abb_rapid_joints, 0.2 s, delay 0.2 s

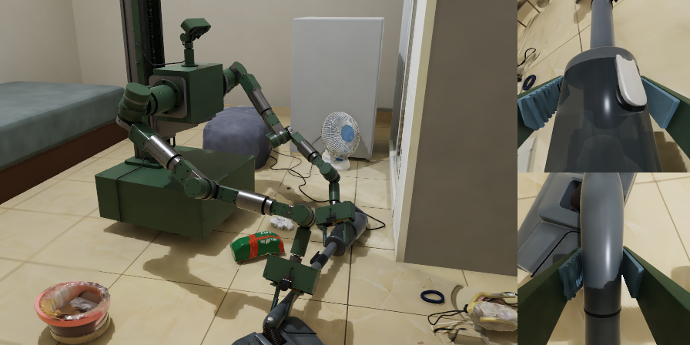R joints 154 -76 -110 -24 -10 89 89, 704 -581 90, -9 -54 -84, -100 7 6, 38. L joints -133 -105 138 -31 -68 36 94, 736 -70 68, 25 -72 -65, -91 6 -42, 80. Torso joints 78. Base. Camera 1083 -1608 918, -37 86 -34, 92 40 0
T_ROB_R: MoveAbsJ [154.4,-76.0,-109.6,-23.5,-9.6,89.4,88.8], vmax, fine, tool0;
T_ROB_R: g_MoveTo 38.0;
T_ROB_L: MoveAbsJ [-132.9,-104.6,137.7,-30.8,-68.1,36.2,94.3], vmax, fine, tool0;
T_ROB_L: g_MoveTo 80.3;
Set_torso [77.5];
Set_base [0.0,0.0,0.0];

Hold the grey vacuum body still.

T_ROB_R: MoveAbsJ [154.5,-75.9,-108.8,-23.5,-8.7,89.4,88.2], vmax, fine, tool0;
T_ROB_R: g_MoveTo 17.6;
T_ROB_L: MoveAbsJ [-133.5,-105.5,136.5,-28.8,-69.2,36.4,96.7], vmax, fine, tool0;
T_ROB_L: g_MoveTo 59.7;
